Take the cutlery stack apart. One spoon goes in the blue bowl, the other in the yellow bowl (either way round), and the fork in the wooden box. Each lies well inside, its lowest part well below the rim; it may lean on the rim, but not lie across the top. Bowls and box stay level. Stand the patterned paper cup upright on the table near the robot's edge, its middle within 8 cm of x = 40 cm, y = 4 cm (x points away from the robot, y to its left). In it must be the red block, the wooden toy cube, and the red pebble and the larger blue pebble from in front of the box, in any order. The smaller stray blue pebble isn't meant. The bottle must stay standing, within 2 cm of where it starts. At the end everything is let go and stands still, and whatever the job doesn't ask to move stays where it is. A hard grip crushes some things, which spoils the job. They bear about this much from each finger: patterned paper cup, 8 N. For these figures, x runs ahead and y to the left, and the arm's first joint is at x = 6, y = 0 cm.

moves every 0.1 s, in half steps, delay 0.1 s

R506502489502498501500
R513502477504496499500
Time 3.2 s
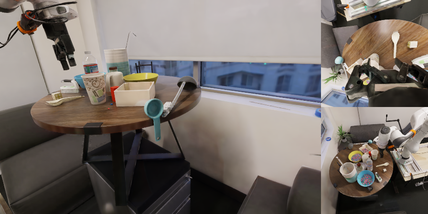C521 R414521413520597487430523567088e356442311

R519506466519480500500
R524508458533464501500
R528512440548450502500
R525516424557442501500
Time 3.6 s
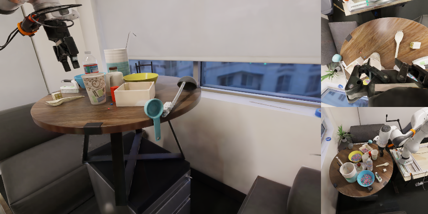C521 R419523410519598499421516560088e354444303

R525520418563438502500
R524524422565436502500
R519526441565436502500
R516524461563438502500
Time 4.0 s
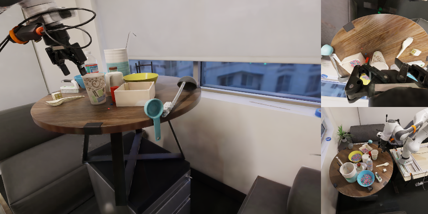C521 R427527399513594531407501537088e352452283

R516520486565436502500
R518516502565436502500
R524514517565434502500
R528512527565434502500
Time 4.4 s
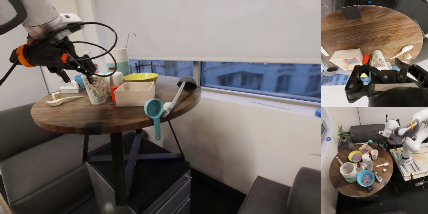C521 R432531395497581559400493505088e361461267

R528508534565436502500
R529502536565436502500
R530494534559444502500
R525490530552452502500
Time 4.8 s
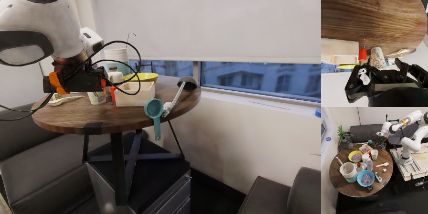C521 R436536399475561575404495473088e380469259

R517488530537464503500
R513486528529472502500
R508484520518482502500
R504484512512488502500
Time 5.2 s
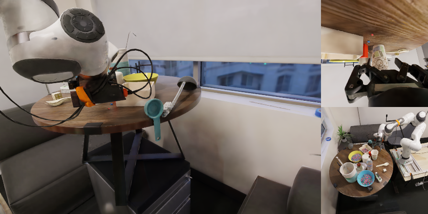C521 R439536403464550579409499459088e393476257

R502486505510492502500
R502486501508494501500
R502488501508496501500
R502488501506496502500
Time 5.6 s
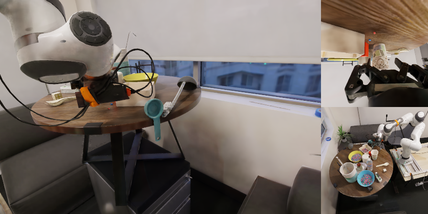C521 R439536403462548579410500457088e396477257

R499492502
R499496502
hold
hold
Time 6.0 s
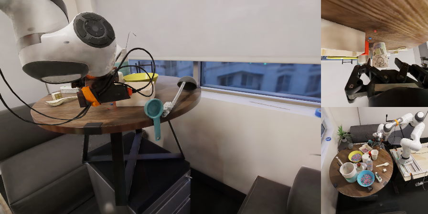C521 R439534403461546579410500456088e397478257

hold
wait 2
R493506519500492500500
R486508538500486500500
R474514559500484500500
